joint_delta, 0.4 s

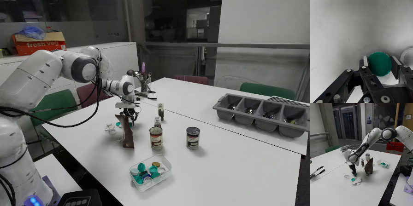R joints 5 52 14 -85 -18 121 -6, 625 168 18, -20 -13 -97, -55 84 0, 40. Camera 30 -659 636, 66 63 -42, 67 -74 -6

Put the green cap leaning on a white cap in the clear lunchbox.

R497430507445518486515460
